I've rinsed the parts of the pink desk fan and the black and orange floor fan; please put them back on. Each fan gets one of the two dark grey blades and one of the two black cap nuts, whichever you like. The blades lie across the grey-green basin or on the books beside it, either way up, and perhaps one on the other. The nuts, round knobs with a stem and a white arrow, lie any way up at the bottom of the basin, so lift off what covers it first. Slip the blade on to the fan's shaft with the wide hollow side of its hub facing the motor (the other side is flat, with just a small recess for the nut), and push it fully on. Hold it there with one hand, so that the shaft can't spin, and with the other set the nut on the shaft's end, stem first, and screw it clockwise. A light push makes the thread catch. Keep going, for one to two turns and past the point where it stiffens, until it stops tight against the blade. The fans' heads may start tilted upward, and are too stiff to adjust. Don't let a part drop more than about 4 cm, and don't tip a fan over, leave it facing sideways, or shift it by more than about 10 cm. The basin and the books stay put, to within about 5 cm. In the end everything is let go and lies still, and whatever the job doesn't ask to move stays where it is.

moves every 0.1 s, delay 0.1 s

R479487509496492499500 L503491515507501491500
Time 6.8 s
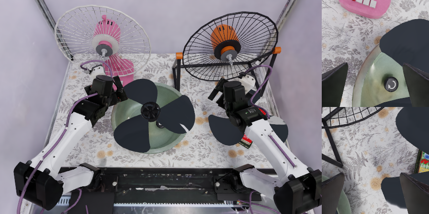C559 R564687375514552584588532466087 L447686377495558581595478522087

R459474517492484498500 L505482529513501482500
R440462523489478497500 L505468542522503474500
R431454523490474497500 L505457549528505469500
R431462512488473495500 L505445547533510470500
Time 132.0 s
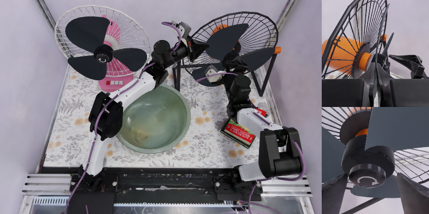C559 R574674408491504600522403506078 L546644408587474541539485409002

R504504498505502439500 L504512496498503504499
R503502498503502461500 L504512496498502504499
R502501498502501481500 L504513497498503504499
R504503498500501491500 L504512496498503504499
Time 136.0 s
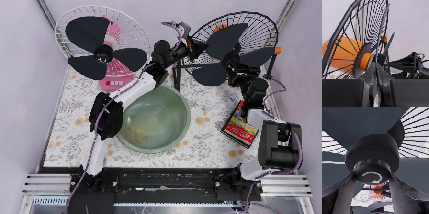C559 R576675408494497600485599502053 L546644409587474542539485409002

R500500500500500500490 L505512495498504504499
R500500500500500500490 L505512495498504504499
L505512495498504504499
R498500500 L505512495498504504499
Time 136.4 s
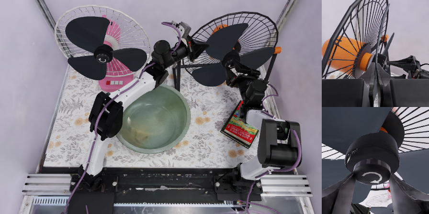C559 R577675408494498600469595500053 L546644409587474542539485409002

R498500500500500498526 L505512495498504504499
R498500500500500498526 L505512495498504504499
R498500500500500498525 L505512495498504504499
L505512495498504504499
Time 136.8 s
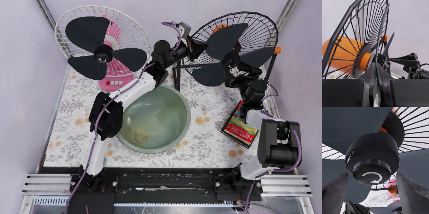C559 R577675408494498600469595500076 L546644409587474542539485409002

L505512495498504504499
L505512495498504504499
L505512495498504504499
R505497500500500481500 L505512495498504504499
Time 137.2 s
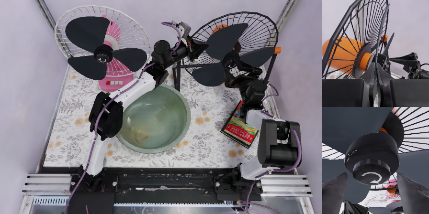C559 R577675408494498600471596501077 L546644409587474542539485409002

R510495499501500461500 L505512495498504504499
R509493499502500445500 L505512494498504504499
R506484499505499436500 L505512495498504504499
R500483499506498431500 L505512495498504504499
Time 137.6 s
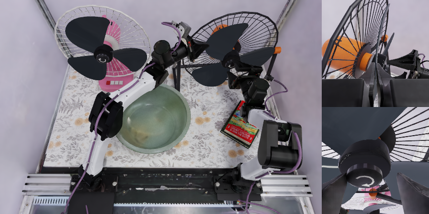C559 R579677408495501600502600499078 L546644409587474542539485409002

R497487499505497429500 L505512495498504504499
R498490499505498428500 L505512495498504504499
R496491499505498428500 L505512495498504504499
R498489499504499447500 L505512495498504504499
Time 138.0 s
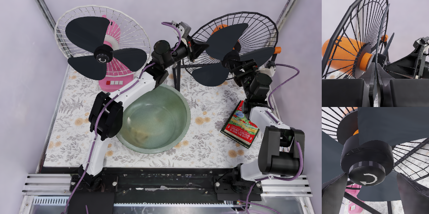C559 R578676408492501600562578504078 L546644409587474542539485409002

R502488500504500466500 L505512495498504504499
R504487500503501483500 L505512495498504504499
R504486500503501492500 L505512495498504504499
R502485500503501496500 L505512495498504504499
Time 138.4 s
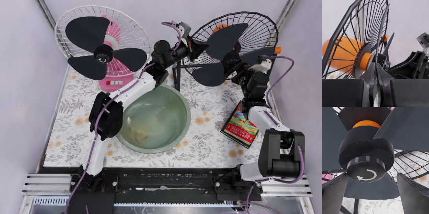C559 R577677408491503600585552506078 L546644409587474542539485409002

R501484500503500498500 L505512495498504504499
R500484500503500499500 L505512495498504504499
R500487500 L505512495498504504499
R499494500 L505512495498504504499
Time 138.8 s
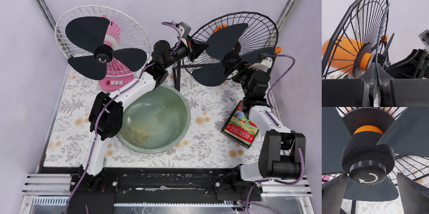C559 R578674408491502600587548507078 L546644409587474542539485409002

L505512495498504504499
R499503500 L505512495498504504499
R500503500 L505512495498504504499
R500502500 L505512495498504504499
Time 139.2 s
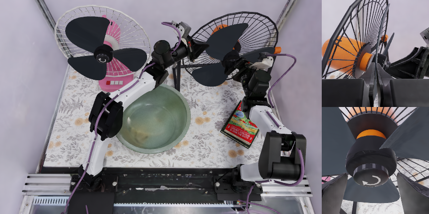C559 R578672408491501600587548507078 L546644409587474542539485409002

L505512495498504504499
L505512495498504504499
L505512495498504504499
L505512495498504504499
L505512495498504504499
L505512495498504504499
L505512495498504504499
L505512495498504504499
L505512495498504504499
L505512495498504504499
R500501500500500501460 L505512495498504504499
R500501502500500501460 L505512495498504504499
R500501502500500500460 L505512495498504504499
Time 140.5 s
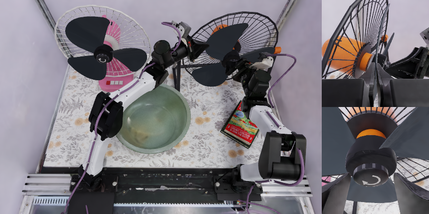C559 R577672408491501600587549508060 L546644409587474542539485409002

R500502502500501500460 L505512495498504504499
R501502502500501500460 L505512495498504504499
R501502502500501500460 L505512495498504504499
R502502505499501508490 L505512495498504504499
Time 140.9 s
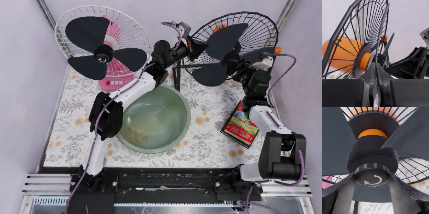C559 R577672408490501600587549508053 L546644409587474542539485409002

R502503505498501516490 L505512495498504504499
R502503505498501524490 L505512495498504504499
R501503504498500530490 L505512495498504504499
R501503503498500534490 L504513495498503504499
R500503502498500537490 L504513494498503504499
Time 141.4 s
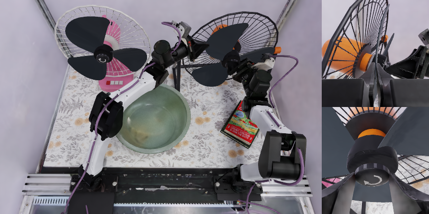C559 R577672408490501600580560507053 L546644409587473542539485409002

R500503501498501539490 L504513494498504504499
R500503500498501540490 L504513494498504504499
R499503500498501533490 L504513494497504504499
R498503499499500525490 L504513494497504504499
